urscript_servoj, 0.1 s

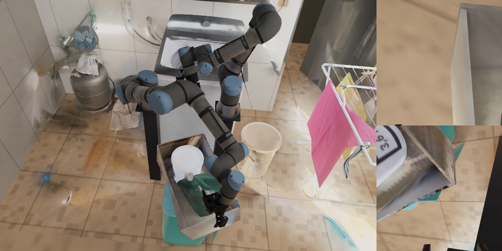R joints 10 -69 -144 -76 117 13, -20 -61 926, -39 -37 -84, 92 -22 -33, 44. L joints -224 -151 -53 -70 74 -251, -715 -185 782, -15 25 -96, 89 46 -2, 87. Camera -1357 -90 2103, 69 4 -73, 10 -99 4
servoj([0.1668, -1.2067, -2.5216, -1.3239, 2.0407, 0.2297]) # right
rq_move(127) # right
servoj([-3.9107, -2.6383, -0.9291, -1.2183, 1.2845, -4.3822]) # left
rq_move(1) # left

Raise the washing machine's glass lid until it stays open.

servoj([0.0823, -1.1628, -2.5032, -1.4231, 2.0616, 0.1905]) # right
rq_move(128) # right
